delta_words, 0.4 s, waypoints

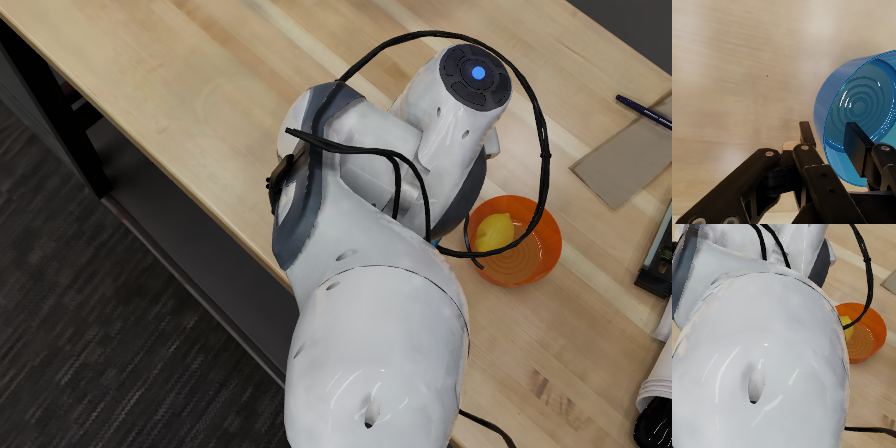R 45 939 453, -23 96 14, -82 -27 50, 30. Camera 1002, 0 92 40, 100 0 0

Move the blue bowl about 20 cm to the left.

R left 5 down 34 away 5 tipaway 0 close 30
